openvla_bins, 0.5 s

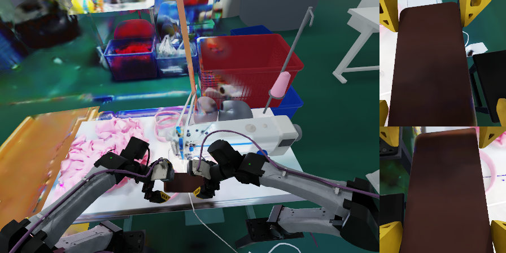R 24 207 659, -71 45 55, 1 -77 64, 75. L -77 212 654, 76 46 47, -7 77 -63, 93. Camera 907, -3 -62 -78

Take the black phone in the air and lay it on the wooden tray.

128 129 127 128 128 128 95 138 130 130 129 129 128 255
